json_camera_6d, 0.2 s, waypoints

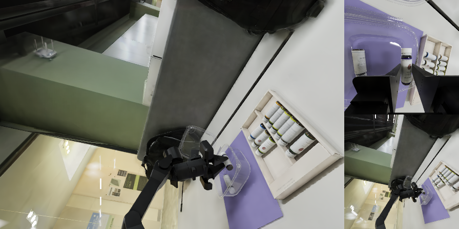R 194 175 594, 97 -16 18, -7 -91 -42, 20. Camera 390, -96 -25 -13
{"arm": {"position": [0.194, 0.175, 0.594], "rotation": [-0.228, -0.391, 0.892, -0.074, -0.906, -0.416], "gripper": 0.020}}

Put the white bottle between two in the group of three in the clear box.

{"arm": {"position": [0.203, 0.177, 0.595], "rotation": [-0.230, -0.395, 0.890, -0.065, -0.906, -0.419], "gripper": 0.013}}
